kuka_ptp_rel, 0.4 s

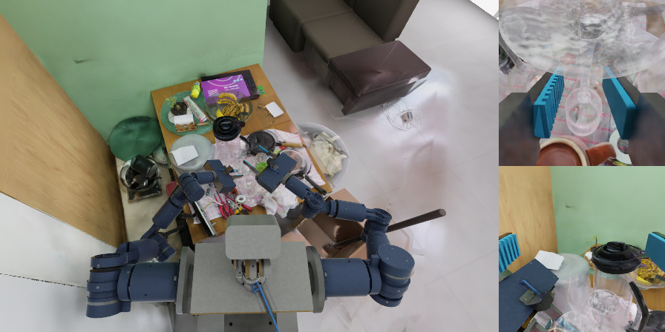R joints 145 -69 9 105 -27 -33 -97, 483 -29 374, 67 74 0, 74 -67 0, 92. L joints -109 -97 133 -100 -20 66 12, 511 38 164, 40 -70 -59, -86 -50 0, 29. Camera -85 18 1288, 49 -3 -87, -2 -100 2

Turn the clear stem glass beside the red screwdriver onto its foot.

R: GRIP(92.0)
L: PTP_REL {A1 -0.47, A2 -1.19, A3 0.12, A4 3.44, A5 0.24, A6 -2.19, A7 0.76}
L: GRIP(28.4)
